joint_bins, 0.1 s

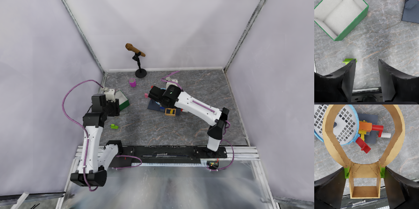R joints 59 103 109 -85 40 65, 247 -47 252, 63 -19 -75, -19 -98 9, 66. L joints 1 46 58 -56 4 4, 216 296 236, 71 -6 -70, -9 -100 -1, 39. Camera -173 0 971, 50 5 -87, 1 -100 -5

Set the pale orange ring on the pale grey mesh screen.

131 138 136 128 133 135 75 128 128 128 128 128 128 121
